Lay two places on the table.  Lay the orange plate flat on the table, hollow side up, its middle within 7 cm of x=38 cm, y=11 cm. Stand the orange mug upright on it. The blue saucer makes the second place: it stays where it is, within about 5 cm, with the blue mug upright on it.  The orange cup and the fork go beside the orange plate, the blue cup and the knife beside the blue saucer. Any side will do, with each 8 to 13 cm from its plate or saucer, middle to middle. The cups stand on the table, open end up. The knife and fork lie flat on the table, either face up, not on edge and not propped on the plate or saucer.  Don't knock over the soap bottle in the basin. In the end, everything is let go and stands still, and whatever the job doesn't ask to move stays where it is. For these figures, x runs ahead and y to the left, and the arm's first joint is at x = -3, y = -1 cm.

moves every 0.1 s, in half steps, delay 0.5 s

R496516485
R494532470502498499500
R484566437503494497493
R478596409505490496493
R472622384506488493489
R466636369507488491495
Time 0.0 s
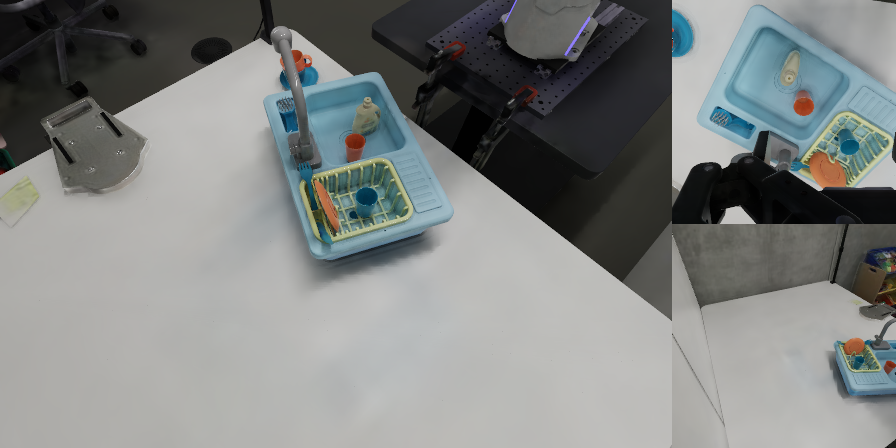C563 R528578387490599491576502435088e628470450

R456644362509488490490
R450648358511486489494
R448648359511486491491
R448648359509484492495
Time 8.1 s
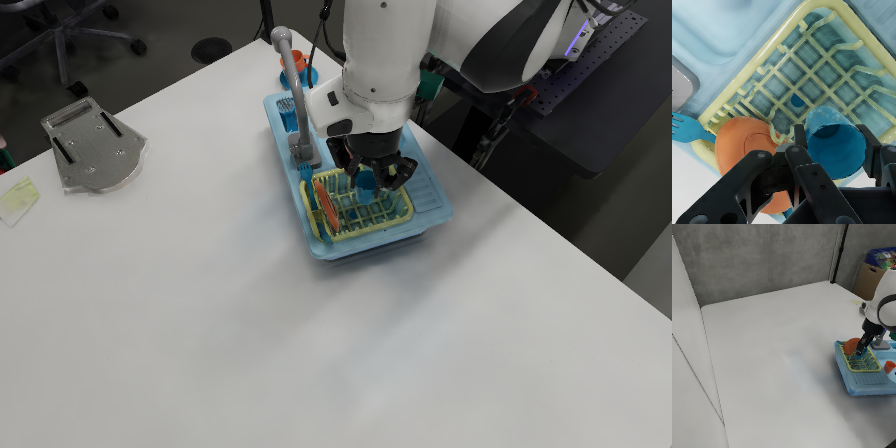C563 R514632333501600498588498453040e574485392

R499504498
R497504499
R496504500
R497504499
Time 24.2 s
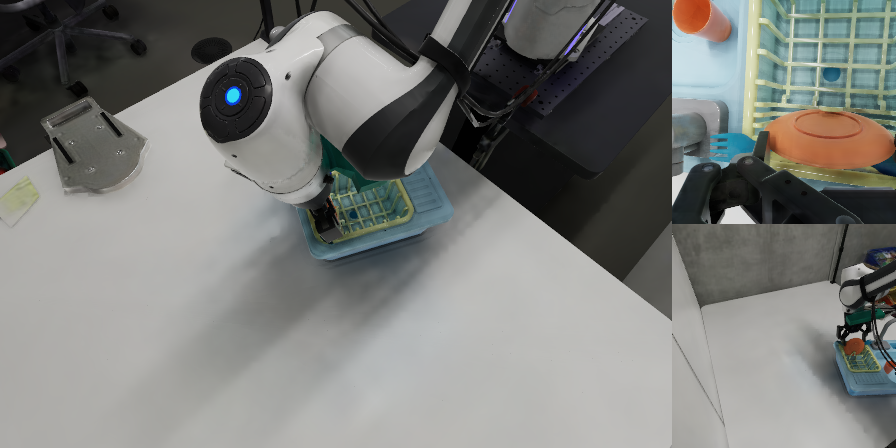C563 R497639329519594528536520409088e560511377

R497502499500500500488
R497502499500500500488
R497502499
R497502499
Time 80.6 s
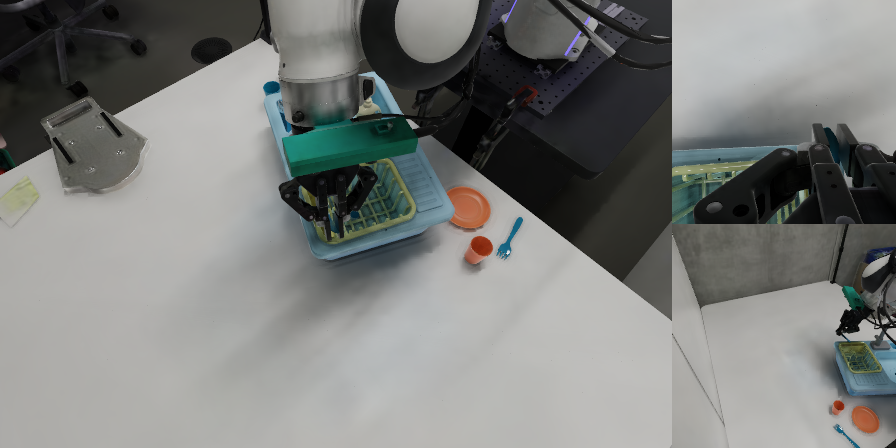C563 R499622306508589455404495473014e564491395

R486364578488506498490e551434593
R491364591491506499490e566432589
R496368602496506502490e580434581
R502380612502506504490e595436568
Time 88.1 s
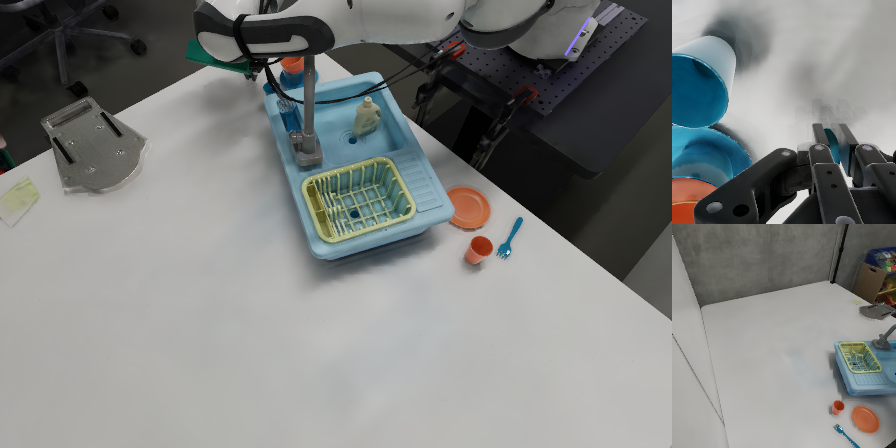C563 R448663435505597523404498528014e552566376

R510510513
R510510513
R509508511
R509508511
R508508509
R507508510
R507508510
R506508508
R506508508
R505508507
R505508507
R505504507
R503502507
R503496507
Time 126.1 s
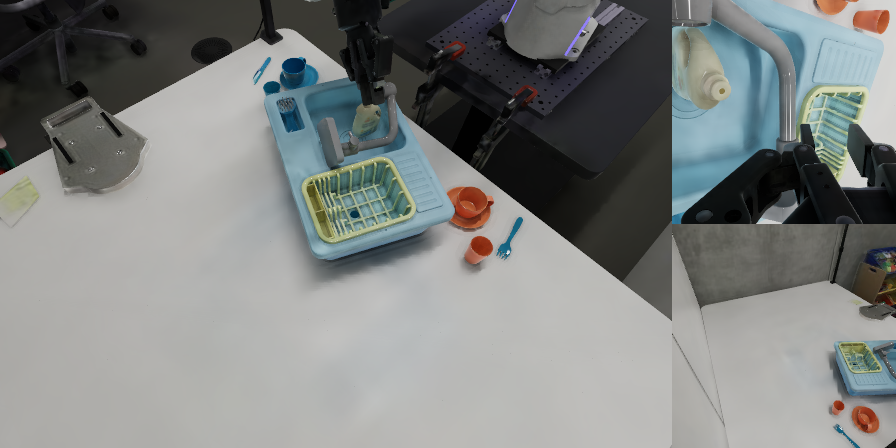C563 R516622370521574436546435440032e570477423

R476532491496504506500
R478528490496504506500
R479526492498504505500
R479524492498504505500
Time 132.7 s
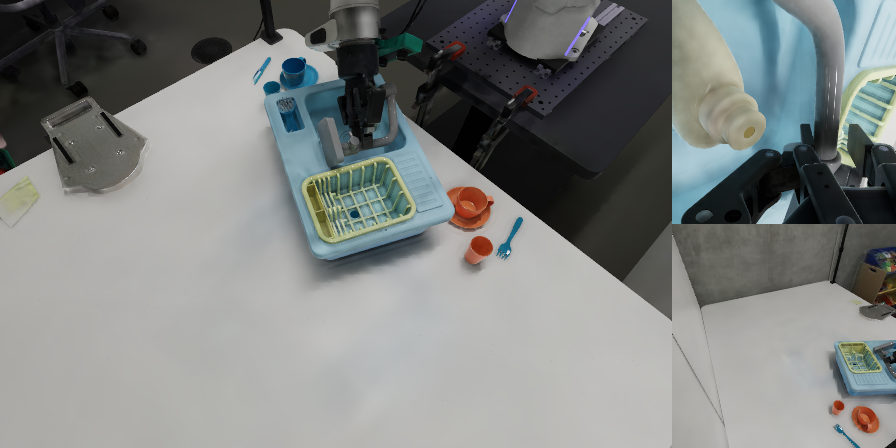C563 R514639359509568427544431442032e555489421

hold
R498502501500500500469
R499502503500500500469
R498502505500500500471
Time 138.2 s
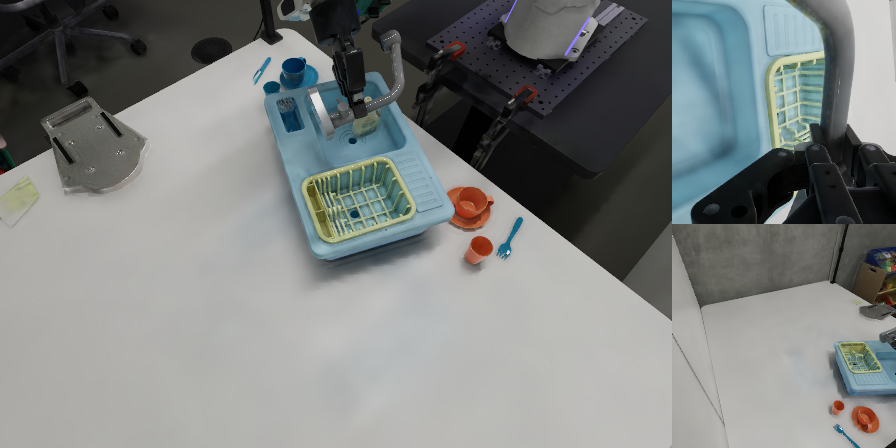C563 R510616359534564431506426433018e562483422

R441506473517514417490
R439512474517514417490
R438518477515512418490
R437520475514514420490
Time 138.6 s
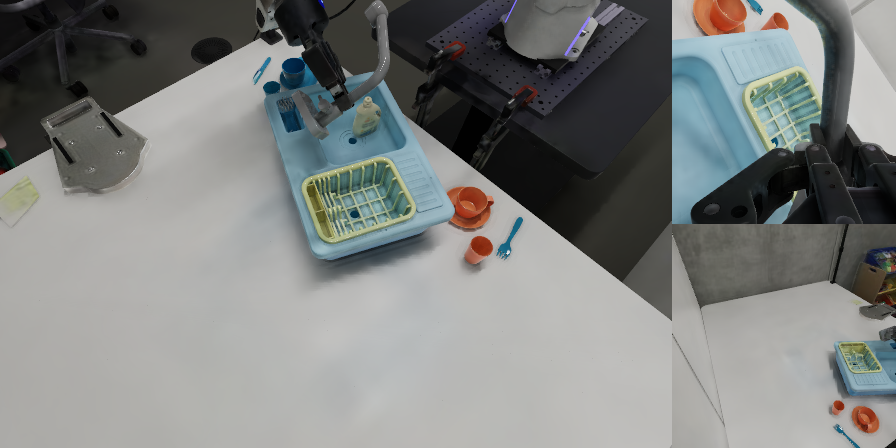C563 R504611358555550433466440428018e550494422

R441522473509514431490
R444520470505512441490
R450518469502510454490
R456516469499510463490
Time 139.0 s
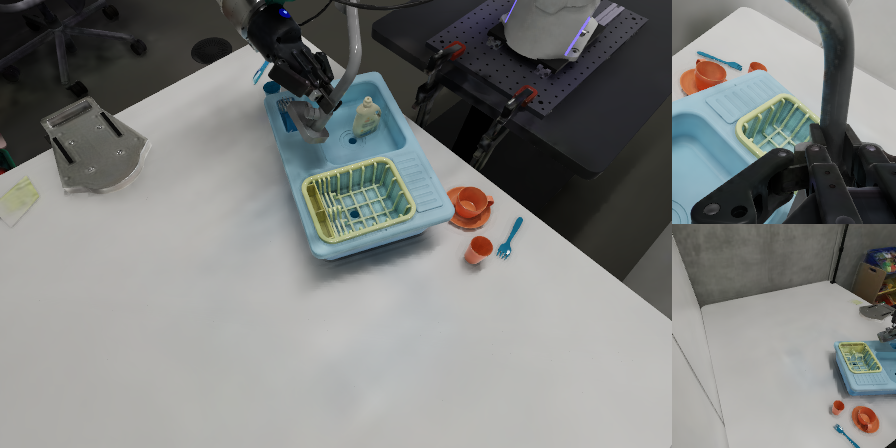C563 R498612357567531433440469426018e539510422

R462516468498508475490
R468516470497508482490
R473510472494506487490
R476506473492506492490
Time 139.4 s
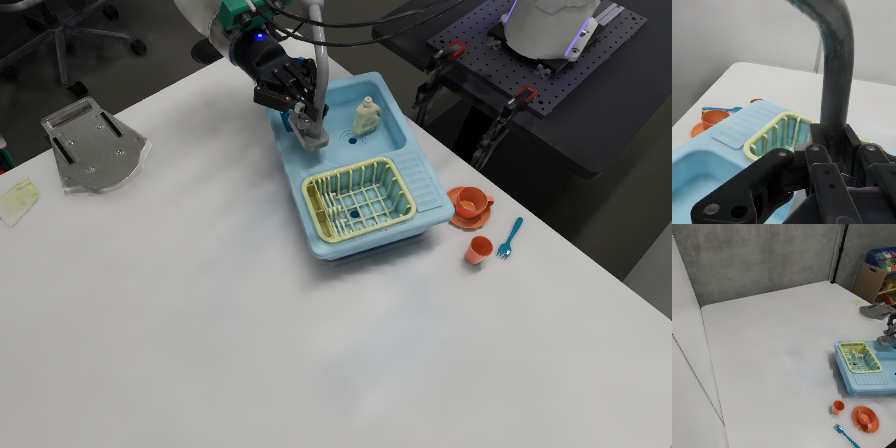C563 R493616357571515431431493428018e532526423

R478500475491506495490
R478498475492506497490
R480492474492506497490
R480488474492506497490
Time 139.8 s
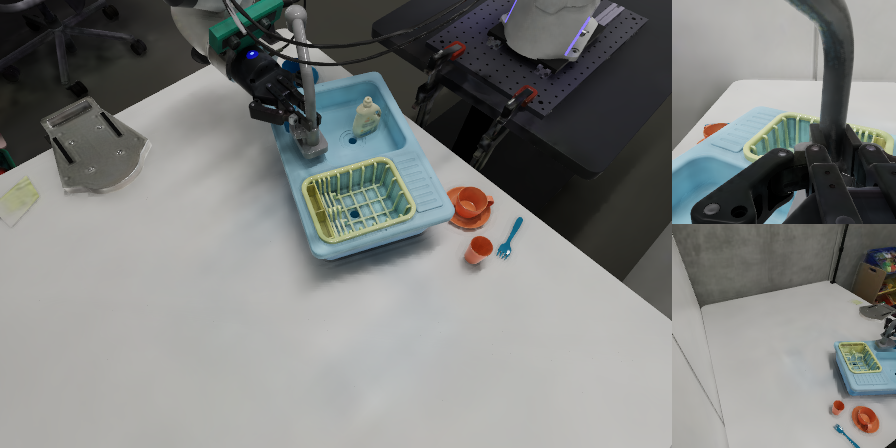C563 R492620356571511430430501429018e530535423

R483486475492506497490
R483486475492506497490
R483486475492506497490
R485486474492506497490
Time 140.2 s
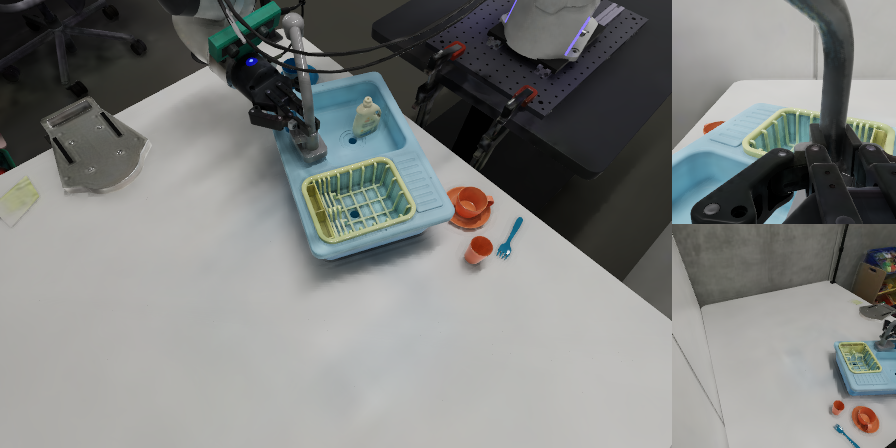C563 R491622356571510430430502429018e530538423

R487490480493506499490
R493494488
R496498495
hold
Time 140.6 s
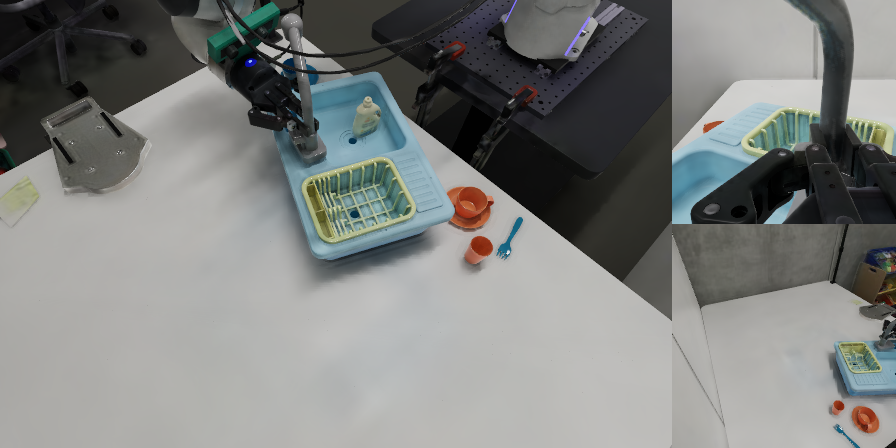C563 R491622356571510430430502429018e529539423

hold
hold
hold
hold
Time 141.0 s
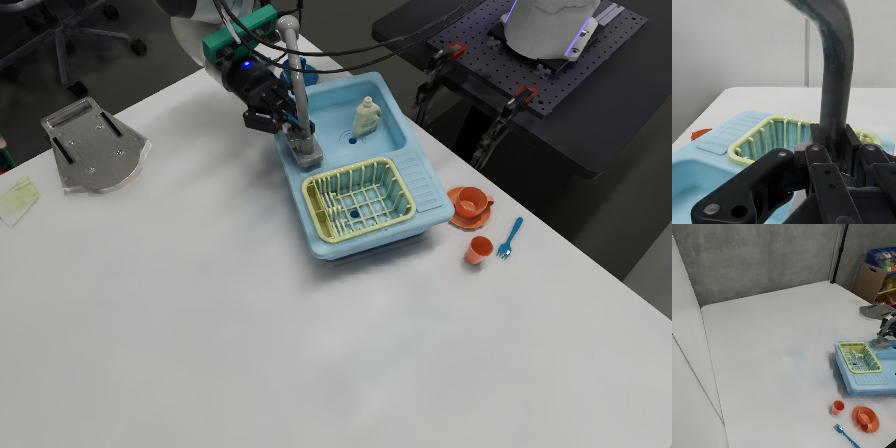C563 R489621353569507428428500431018e529540423

R501502497501502502490
R499504498503506501490
R499508498503508501490
R501510497503512503490
R502514499503514503490
R504512498504514505490
R504510500504514505490
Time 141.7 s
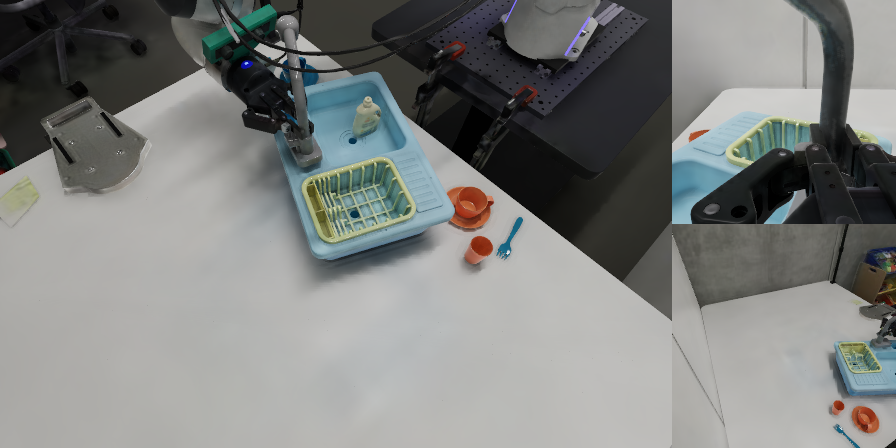C563 R489620353569506428428500431018e529540424

R505508502505512507490
R507506501503510507490
R508506503503508507490
R508508503503506507490
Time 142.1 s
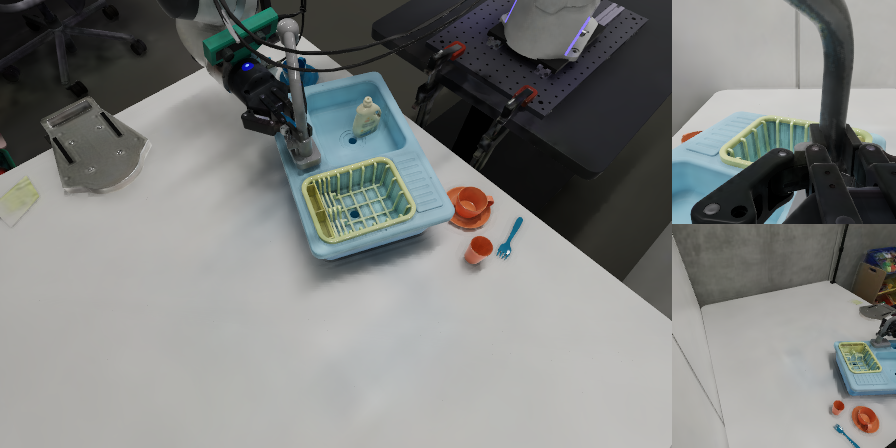C563 R488622352565506424424501435018e529540424

R508510503503504507490
R508510503503504507490
R506512504503504507490
R506514504505504507490
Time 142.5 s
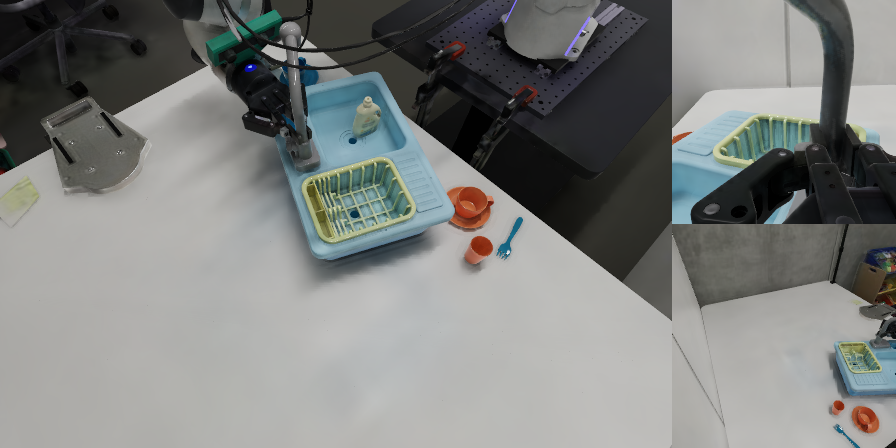C563 R488623352562506422422501437018e529538425

R506516504505504507490
R506516504505504507490
R506516504505504507490
R506516504505504507490
R506516504505504507490
R509516505504502505490
R509514505
R509514505
R506514504
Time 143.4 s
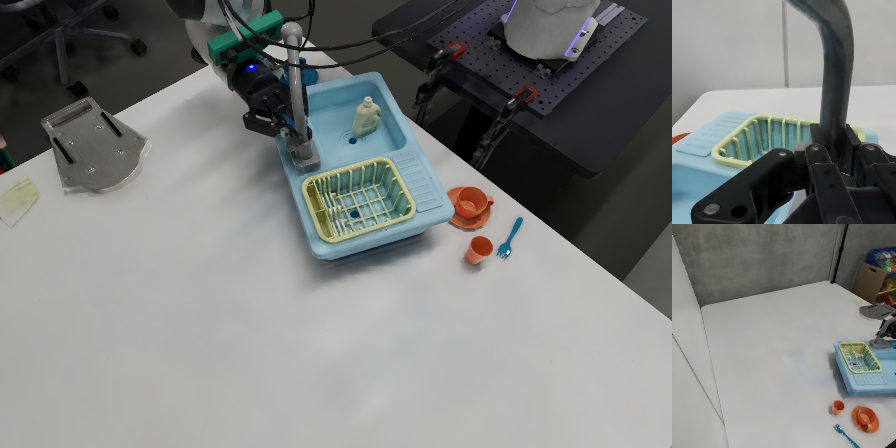C563 R488623352562506422421501438018e530537425

R503514503
R502514504
R501514502
R500512500
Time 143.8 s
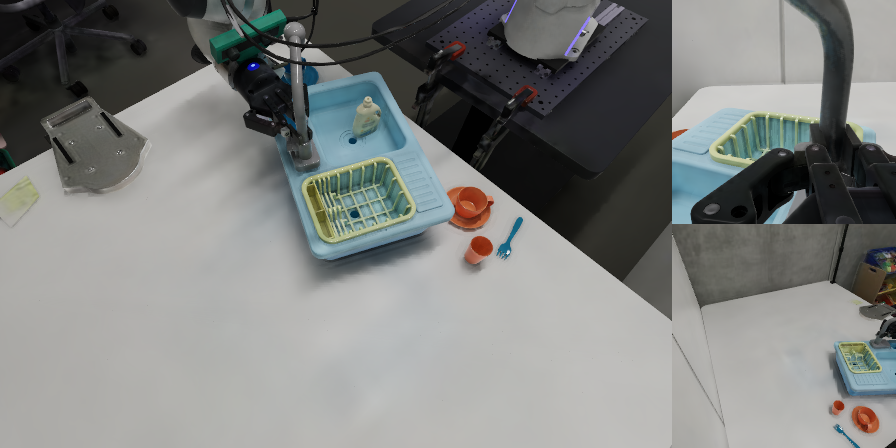C563 R488623352561508421421500439018e530535425

R499510498
R497504499
hold
hold
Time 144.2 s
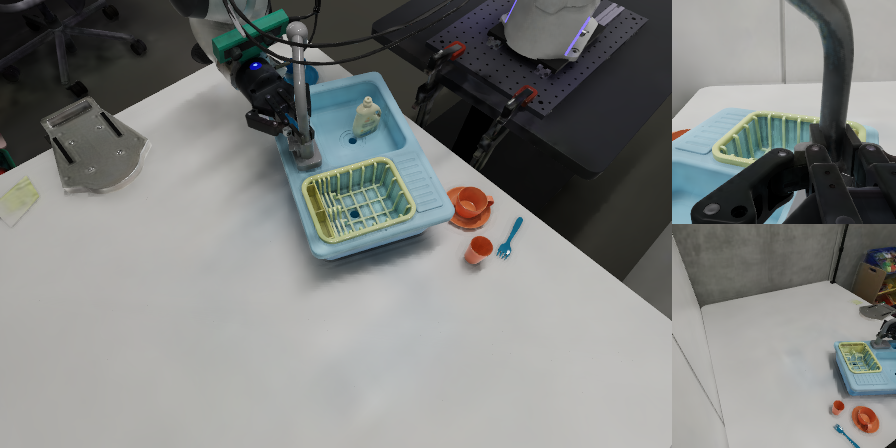C563 R489624353561508421421500439018e530535425

hold
hold
hold
hold
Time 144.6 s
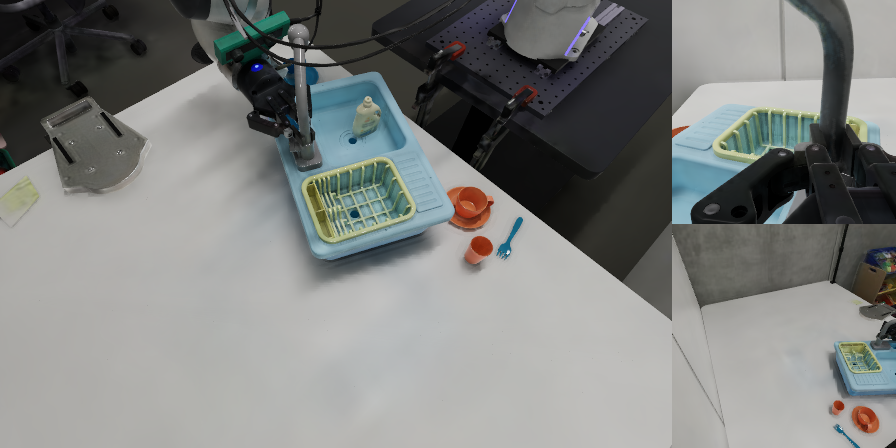C563 R489625353560509421420500439018e530535424

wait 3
R497502497
R495504498500496500490
R493504499500494500490
R493504499500492500490
R493506499500488500490
R491506499500486500490
R491506499500486500490
R489506500500484500490
R489506500500484500490
R489506500500484500490
R488506498502484499490
R489506500502484499490
R489506500502484499490
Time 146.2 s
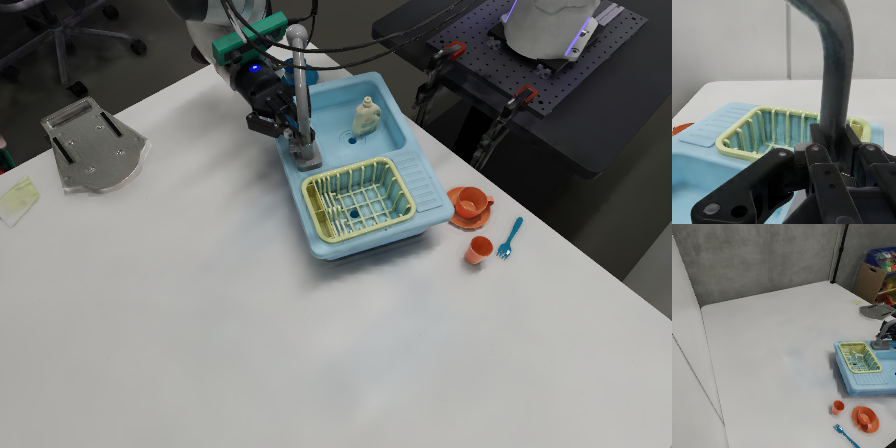C563 R489625353564509423423500436018e530537424

R491506499500484500490
R491506499500486500490
R491506499502486499490
R491506499502488499490
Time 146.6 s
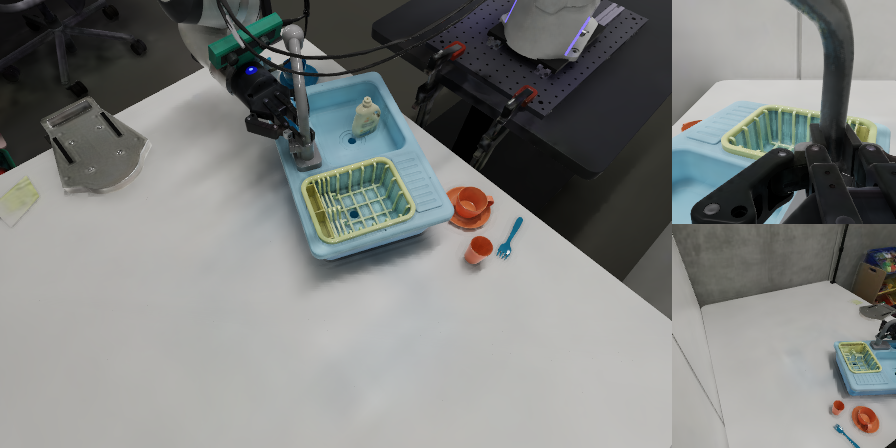C563 R489625353568509427427499432018e529541423

R491506499502488499490
R496504500502488499490
R500502500500490500490
R500502500500492500490
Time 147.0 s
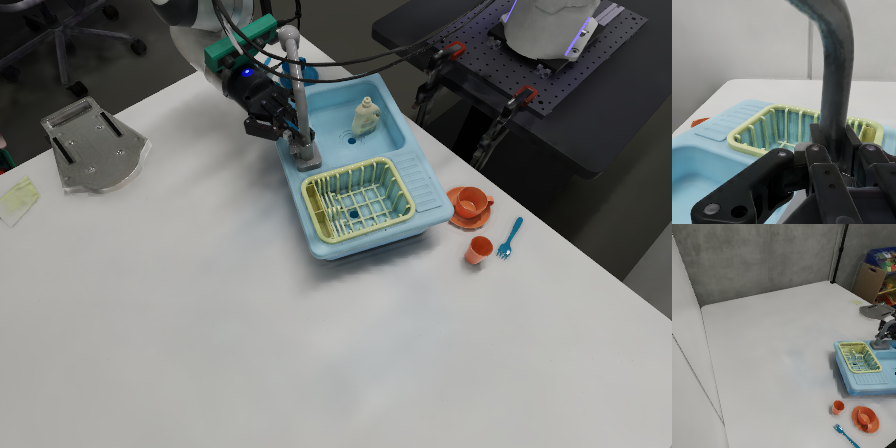C563 R489625353571509431430499428018e529545422

R498502501501494497490
R498500501501494497490
R498500501501494497490
R498500501501494497490
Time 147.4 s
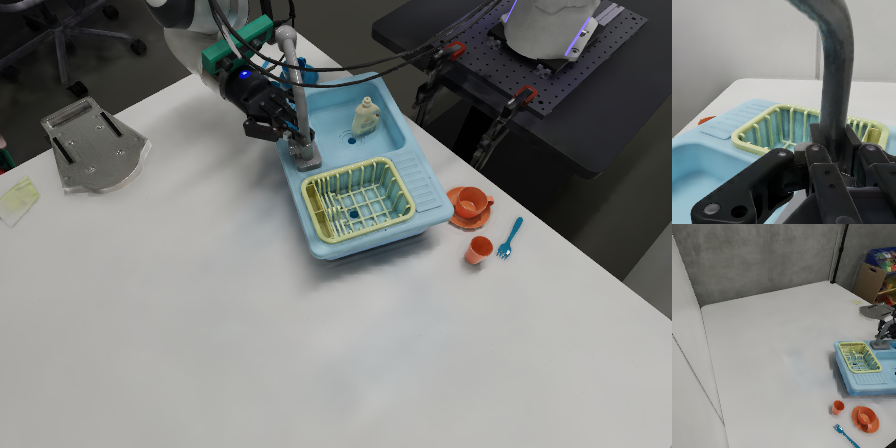C563 R489625353574509433433499426018e529548421

R498500501501494497490
R498500501500494500527
R500500500500496500527
R500500500500498500527
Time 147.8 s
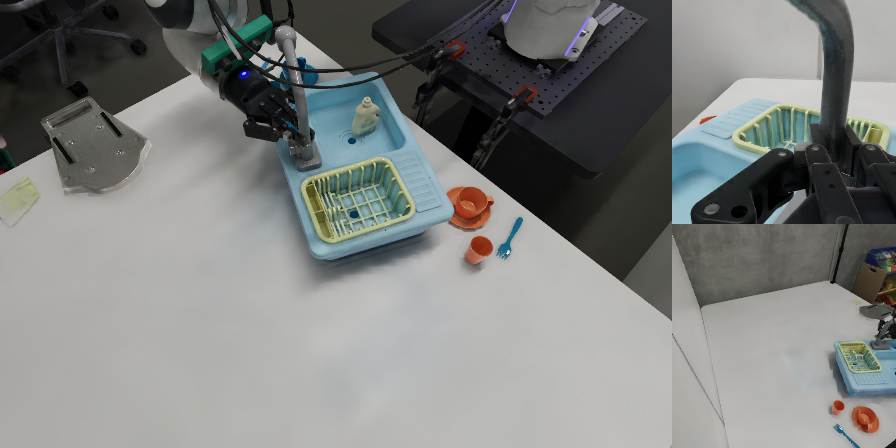C563 R489625353574509434433499425018e529549421

R496494500500500500518
R491484499498502501509
R488482503
R490482502
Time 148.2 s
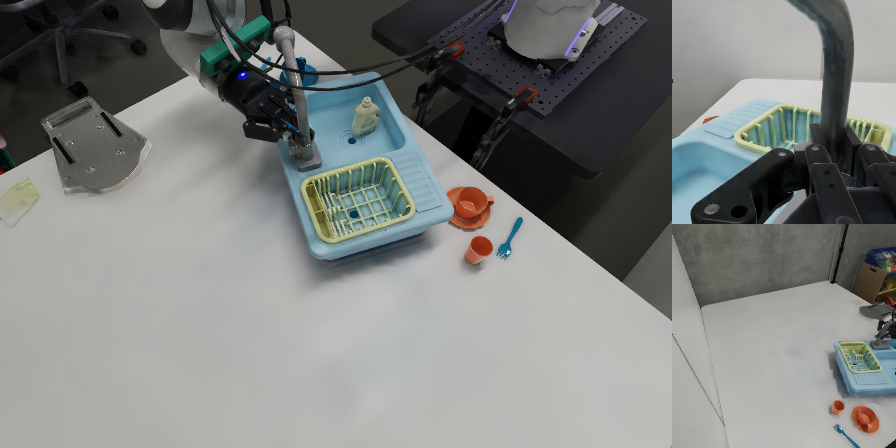C563 R490626353576509436435500424030e529551421

R494484502
R499486503
R501490502
R503492501
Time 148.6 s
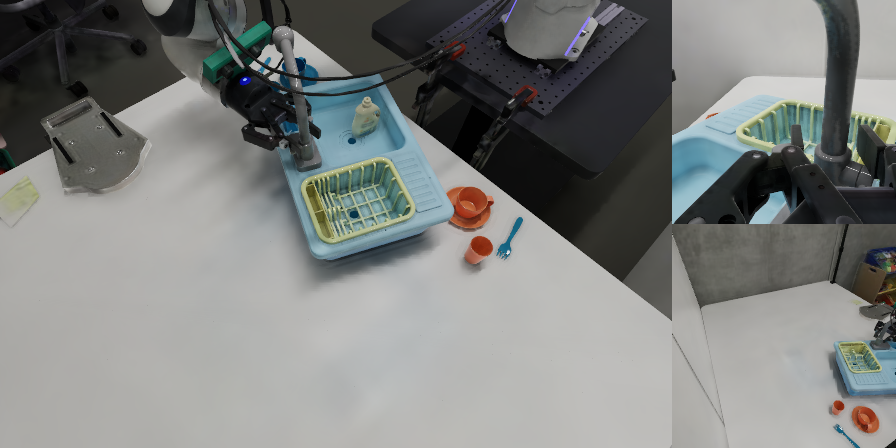C563 R490626353576510436436500423045e529552421

R504494500
R506494499
R506496499
R506498499
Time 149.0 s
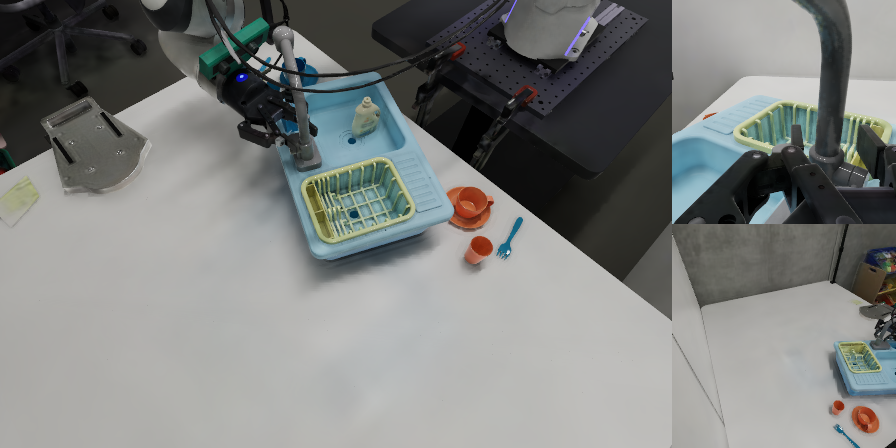C563 R488625353576510435435499424045e529552421

hold
hold
hold
hold
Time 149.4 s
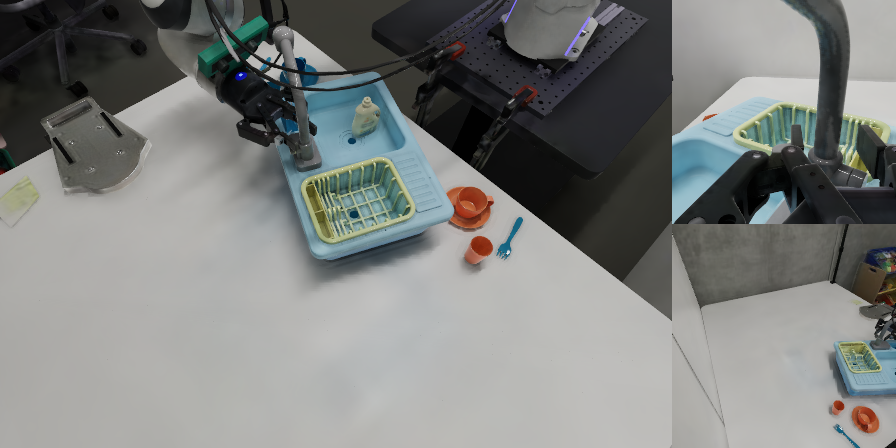C563 R489625353576509435435500424045e529551421

hold
hold
hold
hold
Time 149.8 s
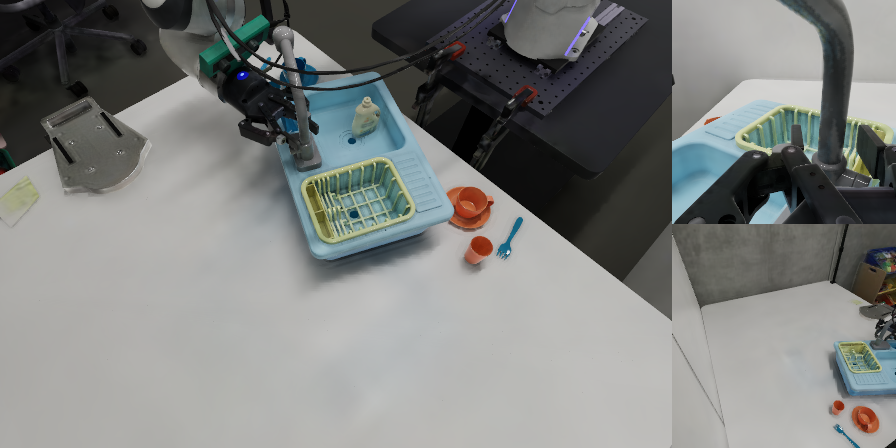C563 R489624353576509435435500424045e529550421

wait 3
R493500505502500504500
R489498509505500507500
R485494515508500508500
R483494520509500511500
R483494522512498512500
R485494522513496514500
R487496516513494516500
R490500513514494518500
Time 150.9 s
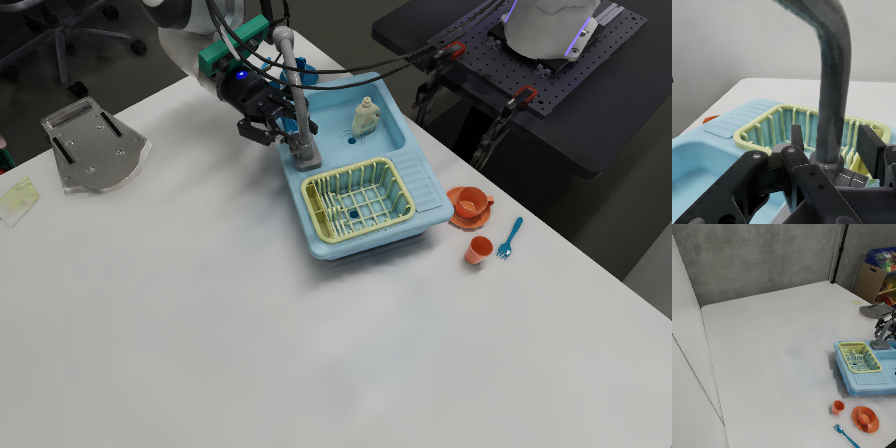C563 R488624353575511435434499424045e529549421

R491502508516492517500
R492502506516490517500
R492502506517488519500
R489504505516488522500
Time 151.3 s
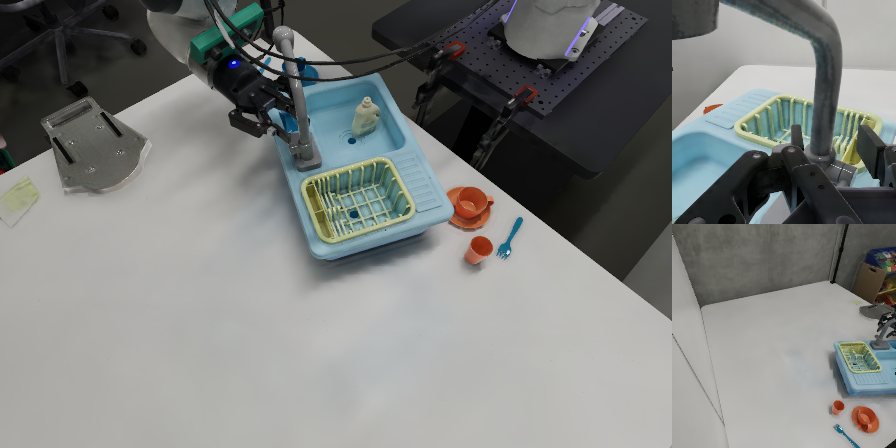C563 R484622356574518436435499424045e529546421

R487504506517486523500
R485502504518486523500
R483502505520486526500
R478502505521484528500
